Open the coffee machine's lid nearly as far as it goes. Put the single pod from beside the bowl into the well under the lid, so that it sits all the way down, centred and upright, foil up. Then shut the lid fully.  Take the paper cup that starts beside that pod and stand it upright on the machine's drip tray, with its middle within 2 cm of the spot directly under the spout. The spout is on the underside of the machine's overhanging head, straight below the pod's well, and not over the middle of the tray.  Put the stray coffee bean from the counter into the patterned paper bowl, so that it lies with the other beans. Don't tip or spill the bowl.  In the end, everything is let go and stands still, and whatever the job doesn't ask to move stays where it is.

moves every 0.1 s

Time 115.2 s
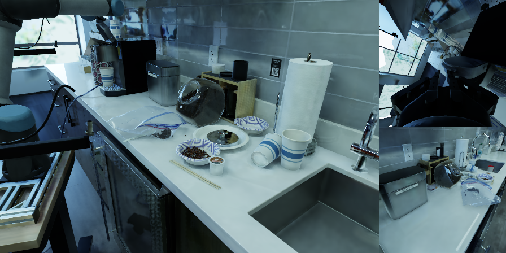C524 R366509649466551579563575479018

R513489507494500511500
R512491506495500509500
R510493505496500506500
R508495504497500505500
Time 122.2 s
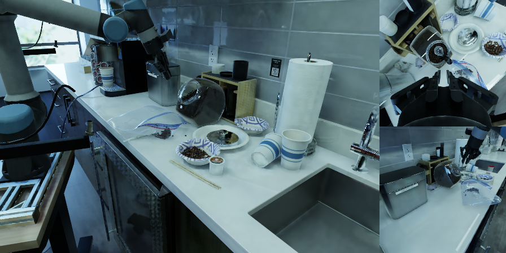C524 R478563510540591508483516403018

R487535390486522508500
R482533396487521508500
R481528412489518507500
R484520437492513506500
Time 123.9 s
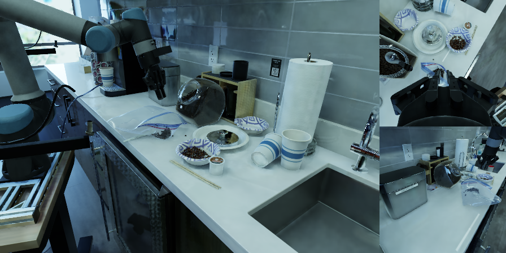C524 R473573478531594487462500408018

R535548497501484514500
R550573493503476521500
R558592490505471525500
R556597488507471524500
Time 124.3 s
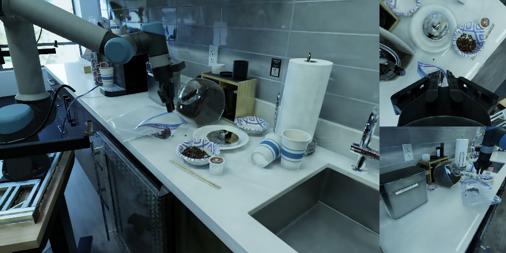C524 R482585477520598492475497403018

R545585489507476520500
R531560492506483513500
R519537494504490508500
R510519497502495504500
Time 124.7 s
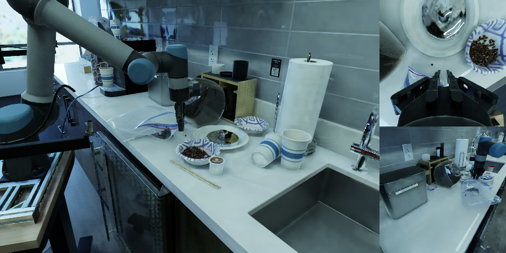C524 R492604475505600499494499400018

R506509498501497502500
R504504499
R503501499
R502500499
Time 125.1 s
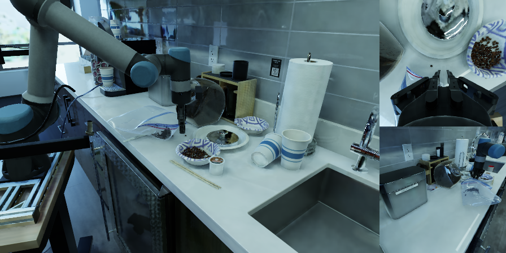C524 R493607475503600500497500400018

hold
hold
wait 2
R502501506500508500500
R503503511500516501500
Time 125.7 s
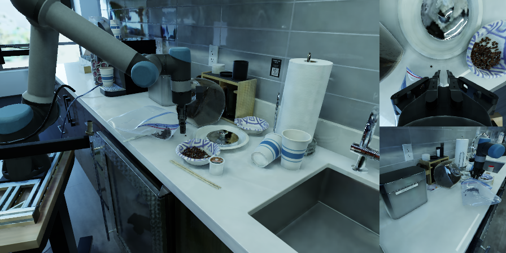C524 R493607475503600500497500400018

R505505516500523501500
R506506519500526502500
R505505516500522501500
R505505516500521501500
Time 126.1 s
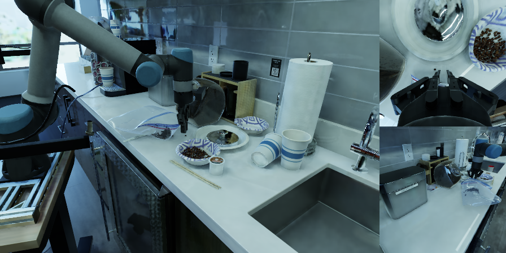C524 R495608479502600500476500403018

R505505515500520501500
R505505514501519501500
R504505514501518502500
R504505514501518502500
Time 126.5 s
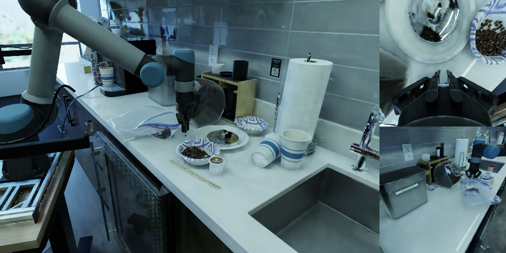C524 R496609482501600500461500408018

R504504514500517501500
R503504513500515501500
R502505510500511501500
R501506507500507501500
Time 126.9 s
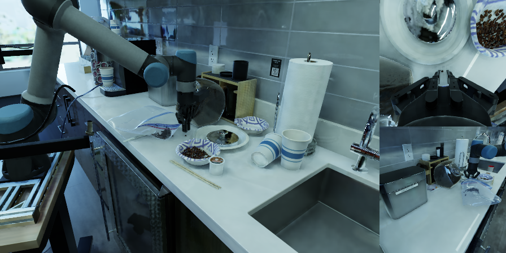C524 R497610484500600500449500414018

R501507504500504500500
R500508503
R500507502
R499507502
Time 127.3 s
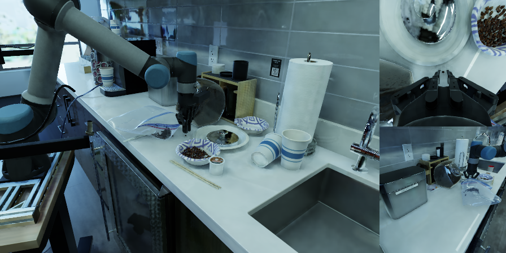C524 R497611485500600500447500415018

R499507502
R498507502
R498507502
R498507502
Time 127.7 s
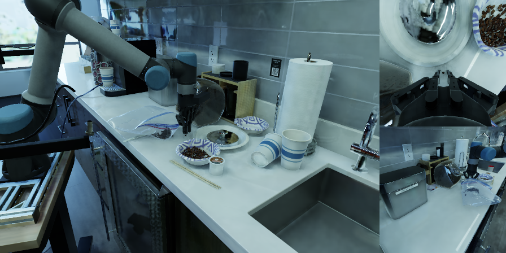C524 R497612485501600500447500415018

R498506502
R498506502
R498506502
R498506502
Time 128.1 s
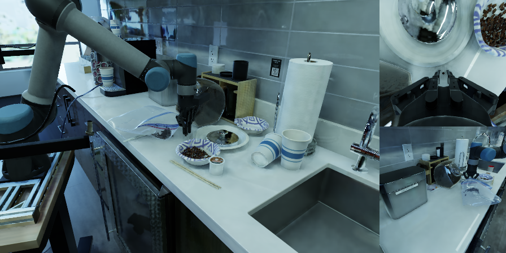C524 R497613485501600500447500415018

R498506502
R498506502
R498506502
R497506502
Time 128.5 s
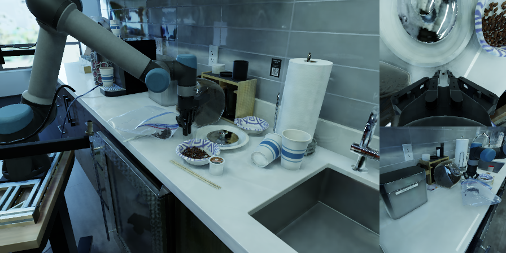C524 R497614485501600500447500415018

R497506502
R497506502
R498505502
R498504502
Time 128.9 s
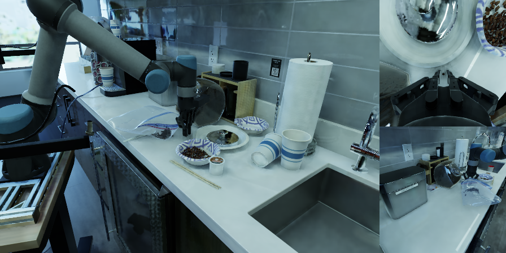C524 R497615485501600500447500415018

R498503502
R498502502
R498502502
R498502501
R498502501
hold
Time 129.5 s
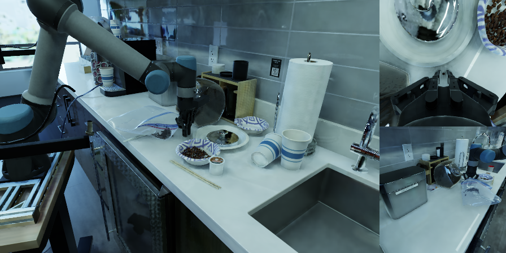C524 R497615485500600500447500415018

hold
hold
hold
hold
R501499500500500500482
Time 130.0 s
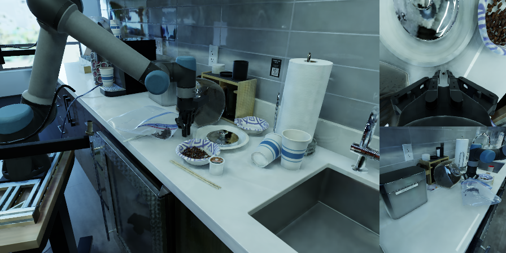C524 R497616485500600500447500415018

R501499500500500500482
R501499500500500500482
hold
R501499500500500500492
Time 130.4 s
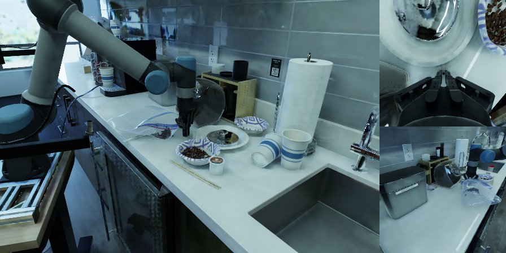C524 R497616485500600500447500415008

R501499500500500500492
R500499500500500500492
R500500500
R500495499
R500489499
R500484498
R501480497
R501478496
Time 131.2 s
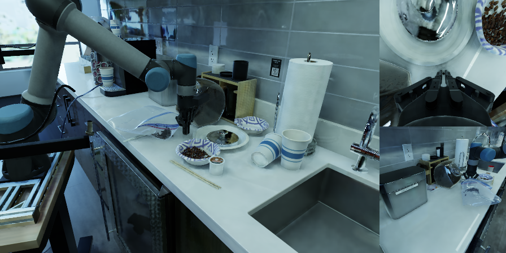C524 R497613485500600500447500415008

R501477494
R502476493
R502476493
R502476492
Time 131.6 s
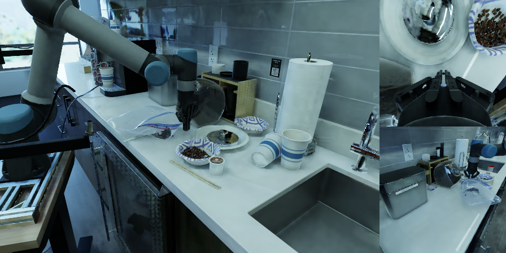C524 R497608484500600500447500415008

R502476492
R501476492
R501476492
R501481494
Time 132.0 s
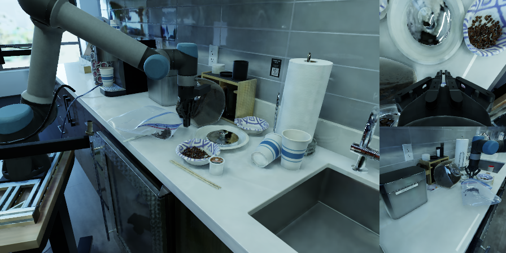C524 R497603483500600500447500415008

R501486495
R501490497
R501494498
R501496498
